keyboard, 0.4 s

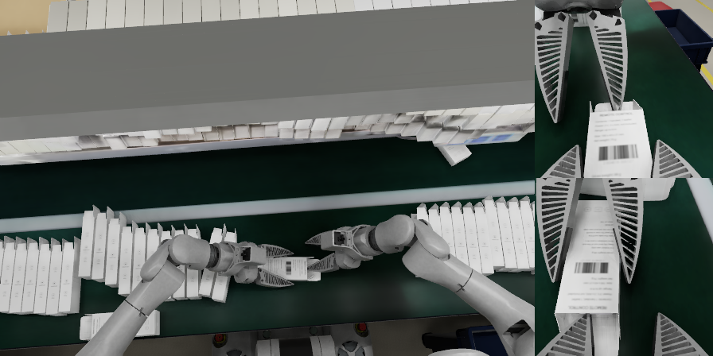R 99 1288 250, -57 82 1, 1 0 100, 60. L 34 1290 215, 77 64 -1, -1 -1 -100, 71. Camera 1313, -1 94 35, 100 2 0

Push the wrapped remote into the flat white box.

R> d12 r3 L> r2 x1
